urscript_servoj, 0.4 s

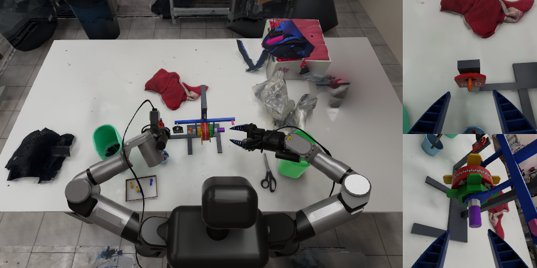R joints -86 -94 82 -112 16 -24 -37, 454 -100 171, 41 82 -40, 67 3 74, 50. L joints -89 90 -62 -125 66 73 23, 485 248 173, 73 3 -68, 3 -100 0, 59. Camera -125 43 1157, 51 0 -86, -1 -100 -1
servoj([-1.5001, -1.6405, 1.4263, -1.9537, 0.2785, -0.4168, -0.6500]) # right
rq_move(129) # right
servoj([-1.5538, 1.5681, -1.0836, -2.1834, 1.1563, 1.2690, 0.3963]) # left
rq_move(108) # left

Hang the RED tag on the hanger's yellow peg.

rq_move(130) # right
servoj([-1.5353, 1.5349, -1.1087, -2.1394, 1.1138, 1.2393, 0.4015]) # left
rq_move(106) # left
